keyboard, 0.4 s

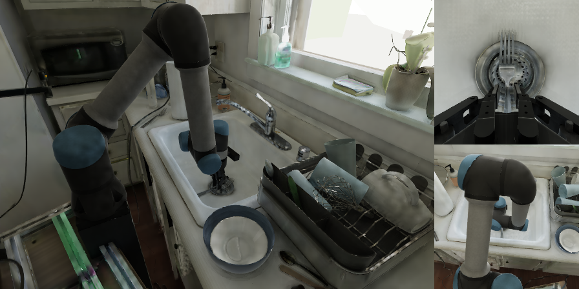R -5 726 800, -4 100 -3, 55 -1 -83, 24. Camera 555, 0 54 84, 100 1 0

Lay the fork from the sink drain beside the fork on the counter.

> x24
